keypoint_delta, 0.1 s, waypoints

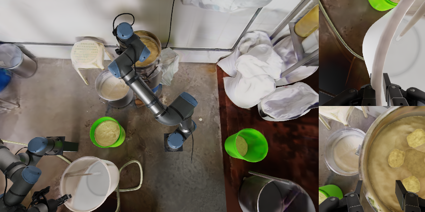R -208 934 645, -16 95 27, 88 2 47, 49. L -523 1066 -240, 20 97 13, 81 -24 54, 13. Camera 1772, 1 96 28, 100 -1 0

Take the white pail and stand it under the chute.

R499500500506500503498500498 L630545584488502495509496508
